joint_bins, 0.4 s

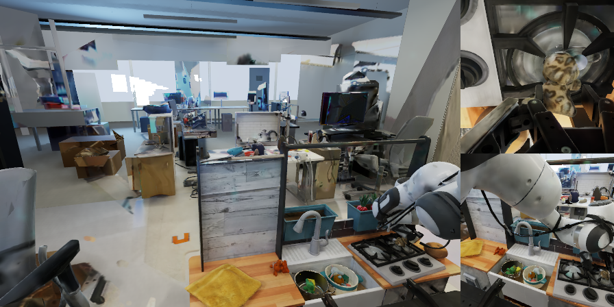R joints -16 91 -30 -48 24 150 49, 679 -450 49, 14 -33 -93, 98 17 9, 46. Camera -41 463 711, 95 -13 -28, -14 -99 0

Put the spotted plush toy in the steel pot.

127 127 130 128 123 128 131 129
